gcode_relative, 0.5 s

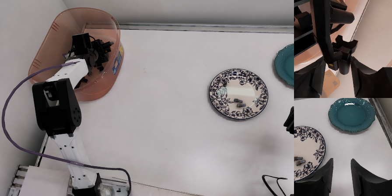R 281 -323 163, 92 -26 -30, -28 -96 -2, 30. L 594 377 81, 68 21 -70, 65 27 71, 43. Camera 2 3 876, 40 18 -90, 7 -98 -16

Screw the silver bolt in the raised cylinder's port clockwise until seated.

T1 G91 G1 X0.0 Y0.1 Z-0.5 A-0.1 B-0.1 C-0.2 S29.8
T2 G91 G1 X0.8 Y1.4 Z-0.5 A0.1 B-0.2 C-0.1 S0.0
